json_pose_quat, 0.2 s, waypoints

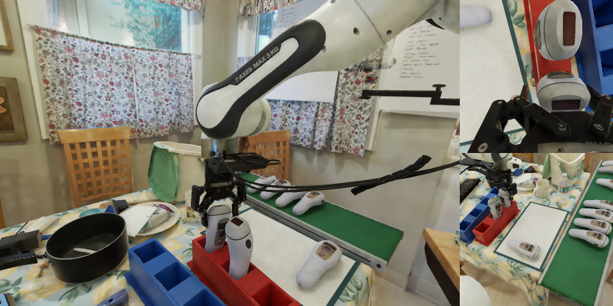R 674 62 144, -13 14 -98, 56 83 4, 84. Camera 456 521 471, 39 -88 -27, -91 -41 4
{"arm": {"position": [0.674, 0.062, 0.144], "rotation": [0.083, -0.290, -0.952, -0.046], "gripper": 0.084}}

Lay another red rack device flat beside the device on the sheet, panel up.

{"arm": {"position": [0.676, 0.067, 0.143], "rotation": [0.075, -0.297, -0.950, -0.064], "gripper": 0.044}}
